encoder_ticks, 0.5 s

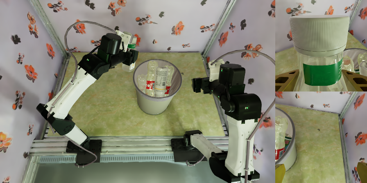R joints 6 54 96 -80 10 -7, 196 -315 405, 80 -9 -60, 3 -98 19, 93. L joints -43 91 110 -45 -8 -8, 354 23 420, 76 -48 -45, -51 -86 7, 48. Camera -180 -1 942, 51 -1 -86, -2 -100 0
2112,2657,3142,1143,2163,1974,93,1560,3082,3301,1532,1955,1954,48

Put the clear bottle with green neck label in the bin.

2112,2657,3142,1143,2163,1974,93,1523,3132,3333,1552,2029,1903,42
